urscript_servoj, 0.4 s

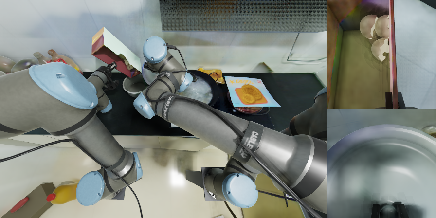R joints -37 -98 -100 -47 64 57, 576 48 296, 58 2 -81, -13 -98 -12, 22. L joints -62 -115 -124 39 58 157, 682 343 249, 95 -10 -31, -8 85 -51, 6. Camera 79 7 773, 46 1 -89, 1 -100 0
servoj([-0.6423, -1.7189, -1.7473, -0.8228, 1.1237, 0.9867]) # right
rq_move(192) # right
servoj([-1.0897, -1.9989, -2.1697, 0.6888, 1.0173, 2.7474]) # left
rq_move(239) # left

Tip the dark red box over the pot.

rq_move(254) # right
servoj([-1.0641, -2.0963, -2.1847, 0.9682, 0.9451, 2.7397]) # left
rq_move(254) # left
